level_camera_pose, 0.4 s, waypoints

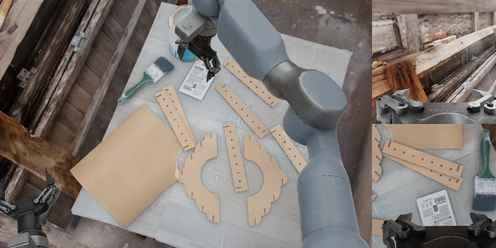R 23 1129 615, -12 98 -13, -73 0 69, 97. L -390 1075 308, -29 28 92, 96 3 29, 103. Camera 1215, 0 93 37, 100 0 0
R506782404488598487427500569097 L403769327471528592596503529103

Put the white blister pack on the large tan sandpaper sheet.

R508786410501600501411500546097
